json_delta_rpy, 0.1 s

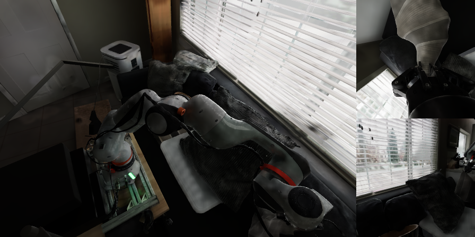R 511 -630 510, 40 -16 -90, -59 71 -39, 25. Camera 38 -546 1257, 33 60 -73, 88 -48 0

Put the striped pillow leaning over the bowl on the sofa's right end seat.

{"arm": {"position": {"x": 7.3, "y": 4.0, "z": -3.3}, "rotation": {"roll": -0.2, "pitch": 0.9, "yaw": 0.5}, "grip": 0.00}}
